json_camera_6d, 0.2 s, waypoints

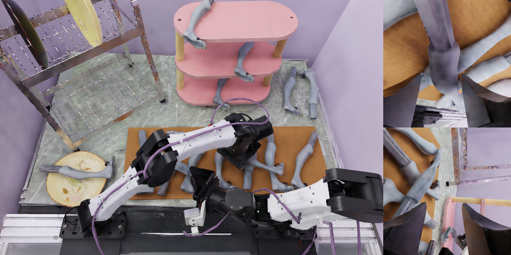R 4 152 864, -85 -31 42, -7 -73 -68, 52. L 190 110 979, 11 31 94, 67 -73 16, 59. Camera 944, 3 -52 -86
{"right": {"position": [0.004, 0.152, 0.864], "rotation": [-0.515, 0.609, -0.603, -0.065, -0.729, -0.681], "gripper": 0.052}, "left": {"position": [0.190, 0.110, 0.979], "rotation": [-0.735, -0.613, 0.290, 0.669, -0.727, 0.157], "gripper": 0.059}}

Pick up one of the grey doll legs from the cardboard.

{"right": {"position": [0.004, 0.152, 0.864], "rotation": [-0.524, 0.600, -0.605, -0.062, -0.736, -0.675], "gripper": 0.052}, "left": {"position": [0.190, 0.106, 0.988], "rotation": [-0.739, -0.617, 0.270, 0.664, -0.734, 0.141], "gripper": 0.059}}
